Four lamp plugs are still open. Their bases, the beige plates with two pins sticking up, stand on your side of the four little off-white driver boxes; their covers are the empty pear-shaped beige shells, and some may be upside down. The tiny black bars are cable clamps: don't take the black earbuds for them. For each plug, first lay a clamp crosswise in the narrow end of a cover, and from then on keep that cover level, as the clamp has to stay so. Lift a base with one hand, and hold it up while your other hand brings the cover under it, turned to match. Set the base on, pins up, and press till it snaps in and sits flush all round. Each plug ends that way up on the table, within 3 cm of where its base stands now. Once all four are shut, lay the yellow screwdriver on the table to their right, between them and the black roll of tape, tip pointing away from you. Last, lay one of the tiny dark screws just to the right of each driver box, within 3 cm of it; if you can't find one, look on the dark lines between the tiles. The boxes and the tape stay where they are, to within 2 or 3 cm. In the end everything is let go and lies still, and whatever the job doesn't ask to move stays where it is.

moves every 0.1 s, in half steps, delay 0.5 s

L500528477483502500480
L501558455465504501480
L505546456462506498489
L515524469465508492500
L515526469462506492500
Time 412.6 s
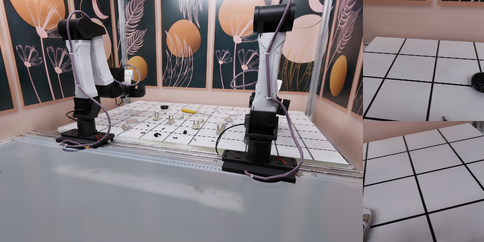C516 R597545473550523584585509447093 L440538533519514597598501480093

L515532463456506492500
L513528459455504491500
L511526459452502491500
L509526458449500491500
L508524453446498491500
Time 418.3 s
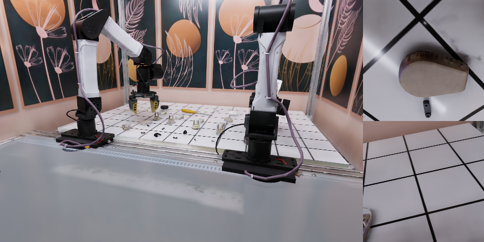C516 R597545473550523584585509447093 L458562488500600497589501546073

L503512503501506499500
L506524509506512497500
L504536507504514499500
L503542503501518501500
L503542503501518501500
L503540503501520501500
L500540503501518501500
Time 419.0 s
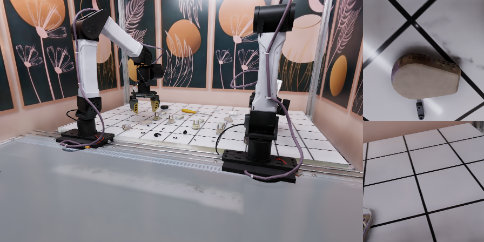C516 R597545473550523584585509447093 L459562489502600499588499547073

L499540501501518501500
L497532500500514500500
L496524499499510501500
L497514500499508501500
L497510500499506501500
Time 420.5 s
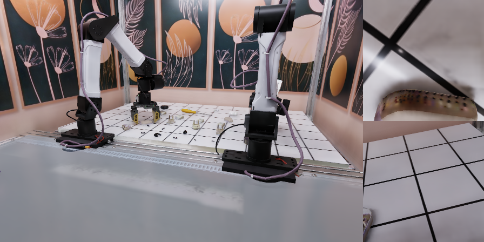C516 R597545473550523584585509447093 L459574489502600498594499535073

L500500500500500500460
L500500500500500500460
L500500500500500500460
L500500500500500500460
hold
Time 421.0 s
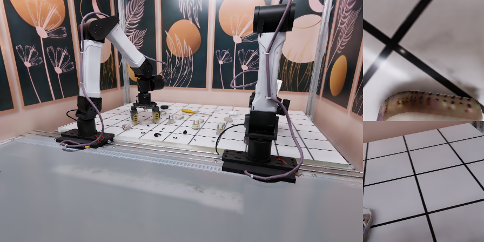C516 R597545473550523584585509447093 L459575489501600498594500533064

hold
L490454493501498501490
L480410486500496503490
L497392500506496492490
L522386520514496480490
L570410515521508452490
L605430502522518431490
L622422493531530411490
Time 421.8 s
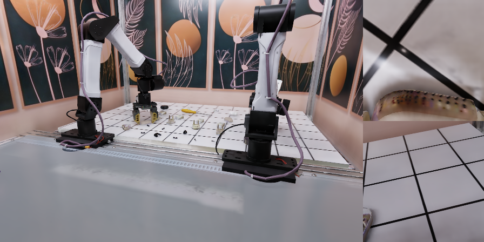C516 R597545473550523584585509447093 L458574488500600497594501533054

L630408491538540399490
L616398499544544399490
L602392507548544400490
R460482499504480493471 L588396504549546407490
R418462499509460483472 L578398500551546412490
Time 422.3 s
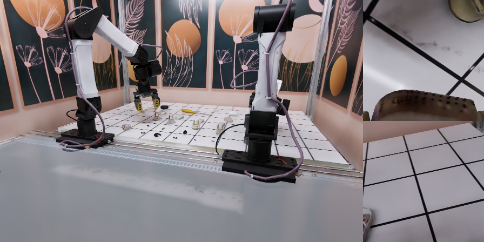C516 R597545473550523584585509447093 L466560489520598505593479530054

R385456497510438473485 L571414495548546420490
R367454501513424468500 L565428492546546427490
R371460497513416462500 L560426492548544431490
R373462490516412456500 L557424492548542434490
R377472485518408455500 L553418488549542436490
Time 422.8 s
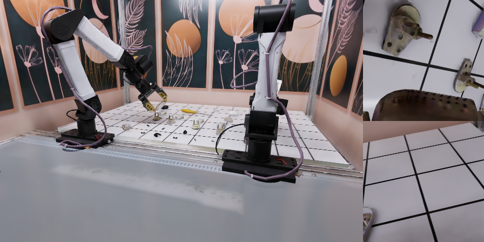C516 R596545473548523585586508450072 L482552485567574510574433503054

R380488483516408456500 L550414485552542436490
R386480488523406452500 L547414477552542439490
R390468496533406448500 L546416470553544440490
R387458493543404450500 L551404475557542439490
R380460488547400451500 L554392481563542436490
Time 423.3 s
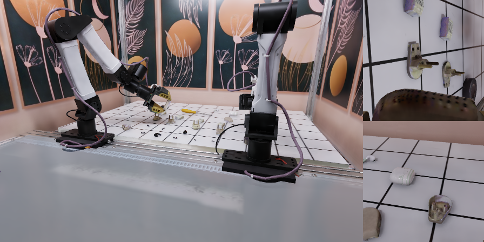C516 R575542472509515598599495491065 L490550481588547501546414477054

R383472477549404455500 L553398480562542437490
R387480473547406460500 L551402478562540437490
R389484474549412464500 L551414475557538444490
R391484474551416467500 L550426471550536451490
R386490483548424475500 L547432474542530460490
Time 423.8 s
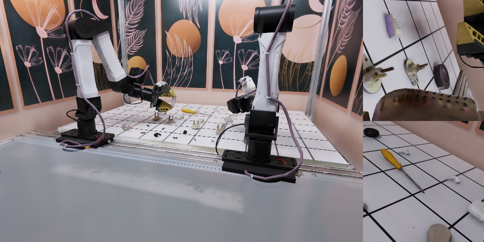C516 R557540472460508591586469540065 L498545478596523487515412454054

R386492491544432479500 L544442479533524468490
R391500514528458486500 L527466488519514482490
R402504534513482493500 L514490497507504493490
R422514534 L506492500
R439520534486504500500 L506488500506500494490
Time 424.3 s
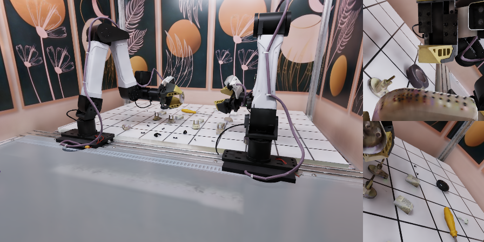C516 R536536471419500559547439564065 L508538474595505470484424437054

R459520529486508500500 L506484500506502494490
R467518526486508500500 L506484500506500494490
R471520525489508500500 L506484500506500494490
R471520522489506500500 L506484500506500494490
R471518517490502498500 L506484500506500494490
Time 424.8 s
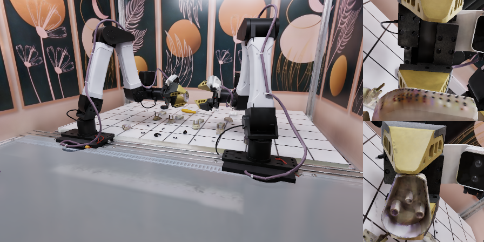C516 R515534473406498535524425561065 L511537473593503464477428435054

R473514510493500498500 L506484500506500494490
R483514508493500498500 L504484501506500494490
R490516507492502500500 L506486503506500494490
R494518508490504498500 L503486503506500494490
R496516510492504500500 L503488503503500494490
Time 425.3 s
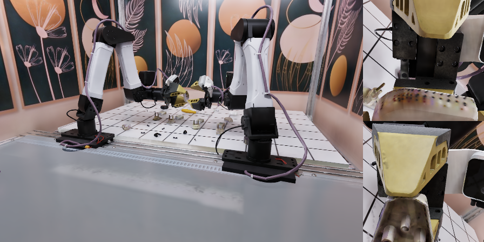C516 R508534475406498535525426562065 L511537473593503464477428435054

R494516508493504498500 L500490500
R496514507493502498500 L500492500
R496512507493502498500 L500494500
R497510506
R499508504
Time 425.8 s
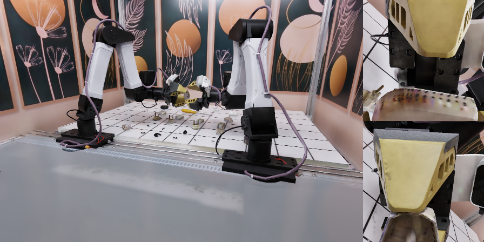C516 R506534475406498534524426562065 L512536472593502464476429434054

R500504500
hold
hold
hold
hold
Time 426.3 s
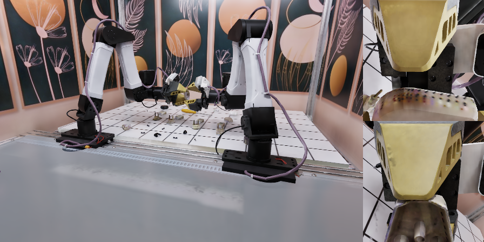C516 R505535476406499535525427564065 L512535472593501464475430433054

R500498500501500501460
R500496500501500501460
R500498500503500500460
R500498497500498500464
R500498497500498500464
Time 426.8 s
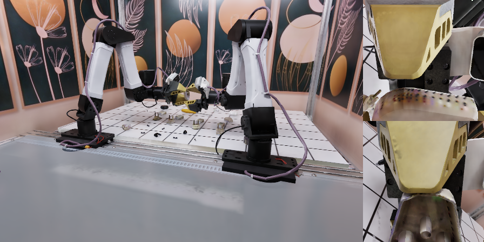C516 R505536476406500535525428565065 L512535472593501464475430433054

R500498497500498500464
hold
hold
L501502501501500501527
L501502501501500501527
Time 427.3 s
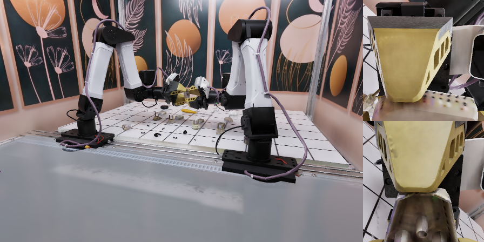C516 R505536477407500535525428565037 L512535472593501464475429434054

L501502501501500501523
hold
L499504499
L499504499
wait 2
L465484495504504496500
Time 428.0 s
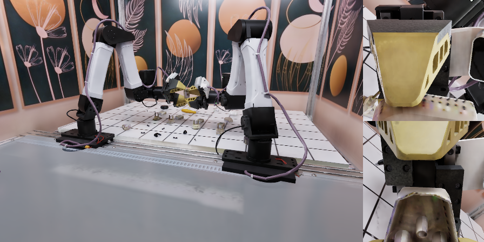C516 R505536477407500535525428565037 L512535472593501464474430433080

L432468491507508490500
L419476495507508493500
L422490503504506496500
R501504496477510502490 L436504506500506500500
R504510490450518506490 L440512508497504503500
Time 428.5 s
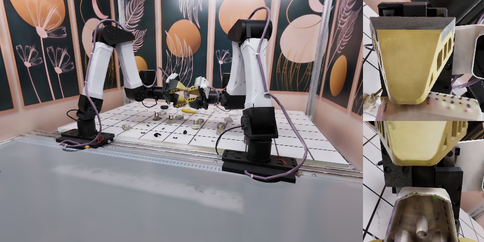C516 R505536476406500535525428565037 L512535472593501464475430433080

R503528486429524507490 L464520529496500504485
R497548489412526507490 L488526554494498503485
R494562500398530507490 L502532582496486501492
R496564504391534505490 L507538608494476503500
R497556503391538503490 L498538622496468501500
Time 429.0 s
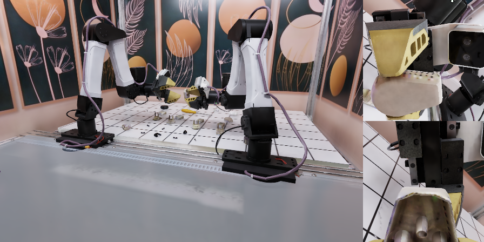C516 R505536476407501536525430567037 L501531476593500465473433430080

R497550503394540503490 L495538633497462500500
R500546500398542499490 L494552634497462500500
R503550494398542496490 L492560627499462499500
R506552489401544490490 L491562606499470499500
R507550485404546487490 L490558588500474497500
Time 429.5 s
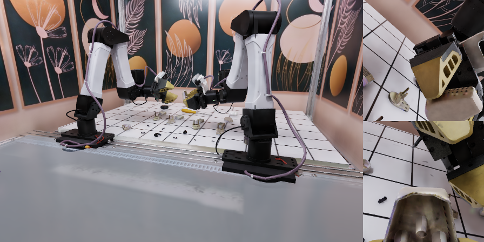C516 R504540474411517543537471588037 L499535489596500472479433429065

R509548480405550483490 L489548566500482497500
R512546478408552480490 L491542551500486497500
R517560475406556472490 L495538521496496501500
R522574471404558465490 L501538496491504503500
R522574471406562458490 L500532492491504503500
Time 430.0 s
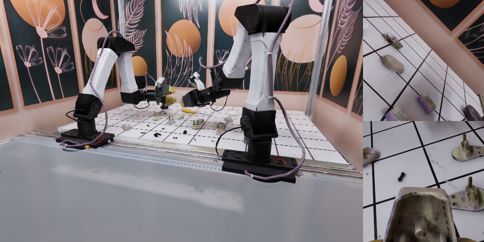C516 R502546473421543543555521581037 L499543513600500492494432427065

R525574465409564452490 L499532493491502503500
R527562465419566445490 L496530496491502503500
R529550466426566441490 L496530496491502503500
R530548471433566434490 L496530496491502503500
R532548469439566428490 L497530497491502503500
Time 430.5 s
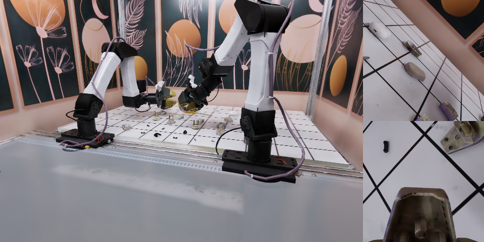C516 R501551471438572532577547543037 L499548519600500497498432427065

R524546476453562429490 L497524497494502503500
R520544480463558430490 L497510497
R504542496478548443490 L497500500
R494544511491538456490 L499498499
R500558508498524475490
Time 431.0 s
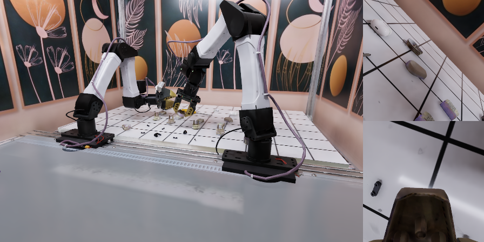C516 R500557470468594511595532495037 L499550519600501497498431428065

R506570506500512489490
R513562499497506491490
R511552497496502490490
R509540497496500490490
R510534496497502489490
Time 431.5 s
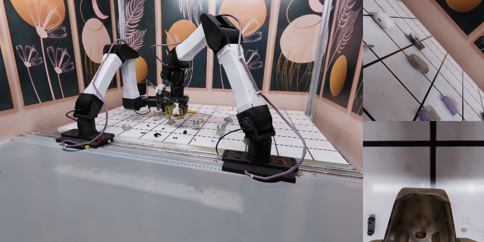C516 R494562473495600501594505467037 L499552519600502496498430429065

R510530499499502490490
R510530499499502490490
R510530499499502490490
R510530499499502490490
R510526499499502490490
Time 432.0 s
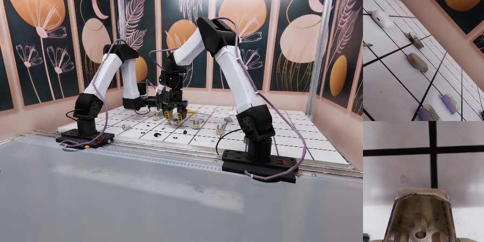C516 R494566472497600501594503465037 L499552518600502495498429429065

R507518499499500493490
R504508499
hold
hold
hold
R500500497500500500518
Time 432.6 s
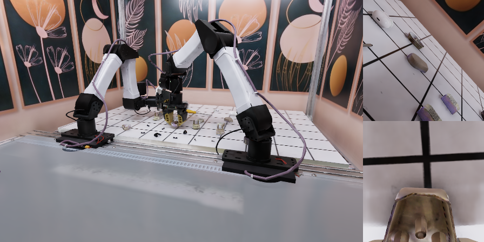C516 R495569472499600500593500464037 L499552518600502495498430429065

R500500497500500500518
R500500497500500500516
hold
hold
hold
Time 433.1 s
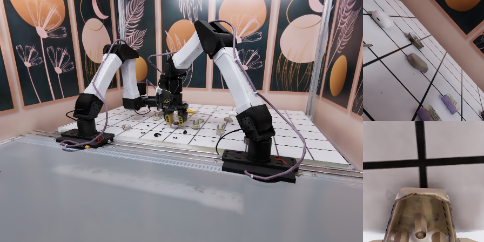C516 R495570472501600500593499464037 L499552518600502495498430429065

R506452497501500501500
R510406496504500504500
R509392497504500504500
R506386503507500507500
R535396519507512507500
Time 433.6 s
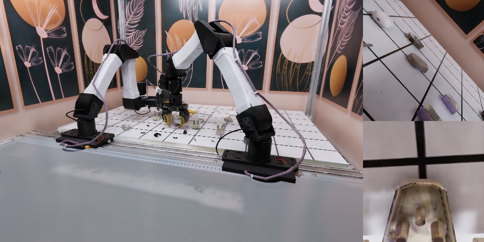C516 R495570472501600500593499465054 L499552518600502495498430429065

R572412528503524503500
R608428540501540501500
R628434554503552503500
R634462551499558501520
R629488547493560498520
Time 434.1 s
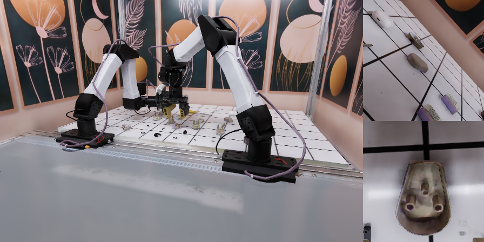C516 R495561473499600502593501464054 L499552518600502495498430429065

R625490543493562498510
R622490540492564500500
R624492536490564498500
R627490533489564500500
R627490533489560500500
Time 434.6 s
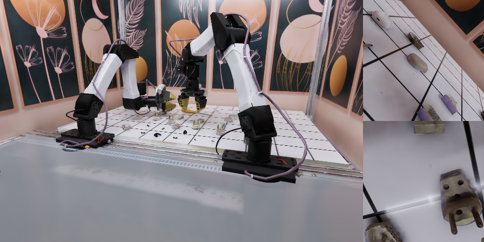C516 R516556482500600502580501440068 L499552518600502495498430429065

R627488533489556500500
R614490534493544501500
R600492534499534501500
R559510518496518501500
R525530503493506501500
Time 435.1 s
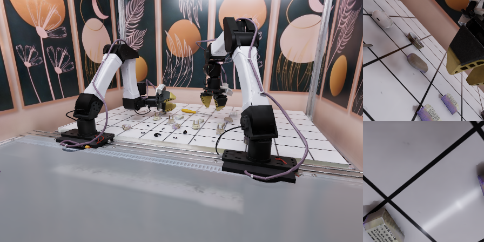C516 R541555494500600501548501412073 L499552518600502495498430429065

R506528494493500501500
R500516494
R501506496
hold
hold
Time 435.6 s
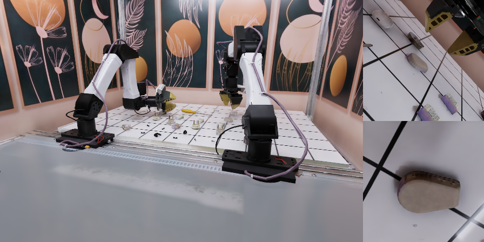C516 R560555503501600503525503403073 L499552518600502495498430429065

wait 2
R494516508503502500500
R491528517508504500500
R491536514507506502500
R491536511504506501500
R493532513504506501500
R493536510504508501500
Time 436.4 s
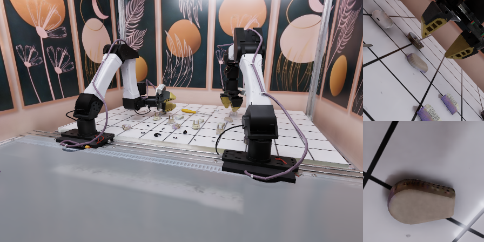C516 R561559502500600500524500403073 L499552518600502495498430429065

R493540504501508501500
R493540501501508501500
R496530501499504501500
R499522499496502501500
R499512501
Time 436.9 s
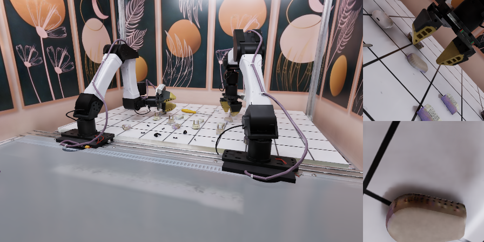C516 R561564503501600501523501403073 L499552518600502495498430429065

R497504503
R499496504
R499494504
R499494504
R499494504
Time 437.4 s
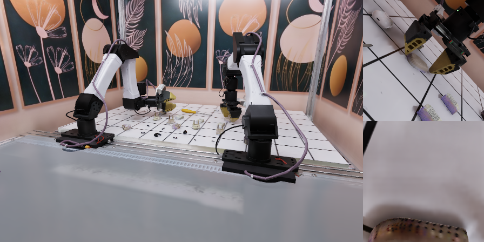C516 R561572502500600499520499402073 L499552518600502495498430429065

R499494504
R499494504
R497496503
hold
R499500496
R499502496
R499500496
R499500496
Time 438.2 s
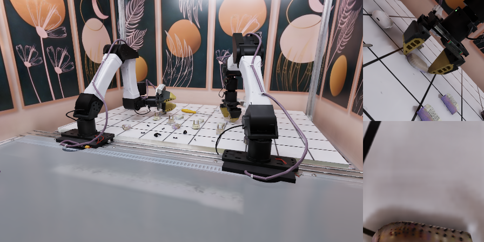C516 R561572503500600500520500402073 L499552518600502495498430429065

R499500496
R499500496
hold
hold
hold
R500500500500500500460
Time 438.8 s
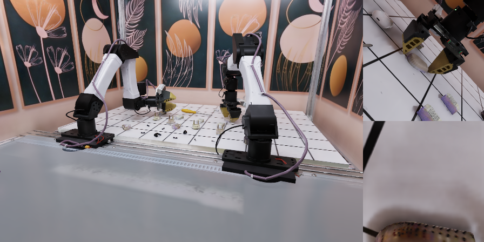C516 R561572503500600500520500402073 L499552518600502495498430429065

R500500500500500500460
R500500500500500500460
R500500500500500500460
R500500500500500500460
hold
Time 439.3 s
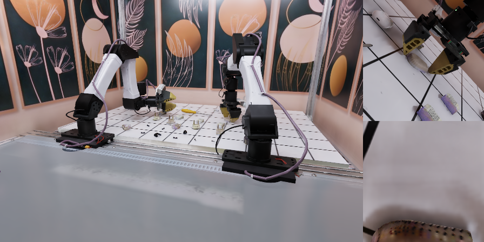C516 R561572502500600499520499402063 L499552518600502495498430429065

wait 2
R495444489
R492386477500496500490
R492370500511496500490
R490364527527496502490
R463394539544488511490
R436428540553478518490
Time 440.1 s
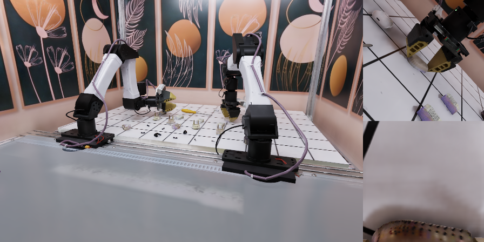C516 R561572502500600499520499402053 L499552518600502495498430429065

R420440530562472521490
R419434534572466525490
R424418537580464525490
R429406539587460527490
R427402534593456527490
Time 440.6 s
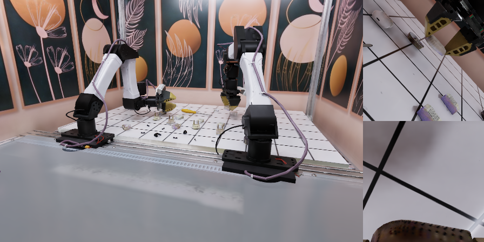C516 R559557503498600506521506402053 L499552518600502495498430429065

R423400527597450525490
R433398523601448524490
R443392519607446521490
R443390513607444519490
R441390505610442516490
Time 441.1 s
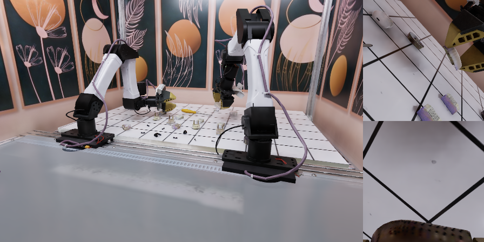C516 R546552498480593530532536412053 L499552518600502495498430429065

R442390501610442513490 L498470460526508495500
R441390491610442510490 L497440422550518491500
R434406486606442509490 L489434405569522488500
R425424478600440509490 L487438401582524487500
R428422472600442506490 L483464408586524489500
